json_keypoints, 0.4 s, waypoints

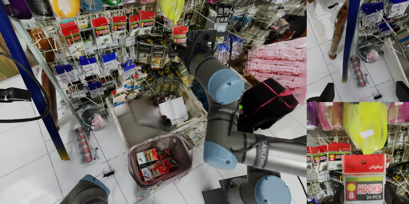R 536 -105 856, 96 5 -27, 6 -100 0, 59. L 375 442 795, 46 -3 -89, -1 -100 3, 88. Camera 53 112 1229, 52 -17 -84, -17 -98 9
{"right": {"points": [420.7, -111.3, 888.7, 533.7, -65.4, 855.7, 538.1, -144.5, 856.0]}, "left": {"points": [319.7, 445.3, 901.8, 374.5, 388.2, 796.8, 375.8, 495.7, 794.1]}}

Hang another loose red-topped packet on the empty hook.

{"right": {"points": [420.7, -111.7, 888.9, 533.3, -58.4, 855.7, 538.6, -152.3, 856.3]}}
